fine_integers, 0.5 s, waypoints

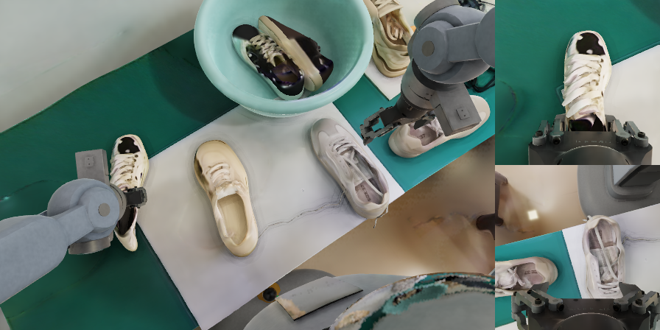R 309 -297 162, -3 0 -100, 7 100 0, 101. L 423 216 33, 29 -7 -95, -24 -97 0, 49. Camera 126 66 952, 28 -11 -95, -37 -93 0
30852,-29692,16213,-1050,-31082,49,10084,42258,21608,3318,30499,-3689,4675,4936

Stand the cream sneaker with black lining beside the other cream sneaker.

30833,-29684,16212,-1046,-31086,55,10170,42259,21397,6938,30439,-3706,4748,896
